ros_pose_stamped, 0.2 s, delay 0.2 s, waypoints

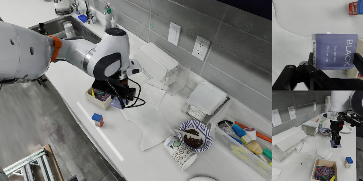R 484 140 130, -4 -2 -100, -51 86 1, 73. Camera 268 -296 769, 37 53 -76, 82 -57 0
pose: {position: {x: 0.4843, y: 0.1404, z: 0.1296}, orientation: {x: 0.267, y: -0.963, z: 0.002, w: 0.021}}
gripper: {position: 0.0730}

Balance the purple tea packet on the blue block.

pose: {position: {x: 0.3767, y: 0.1670, z: 0.1012}, orientation: {x: 0.332, y: -0.943, z: 0.001, w: 0.000}}
gripper: {position: 0.0331}
